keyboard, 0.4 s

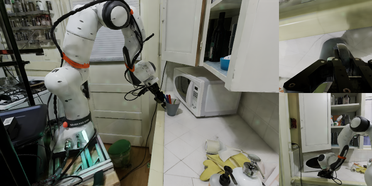R 164 433 879, 52 82 -24, 41 1 91, 15. Camera 500, -1 36 93, 100 3 0

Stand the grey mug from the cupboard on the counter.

> x15
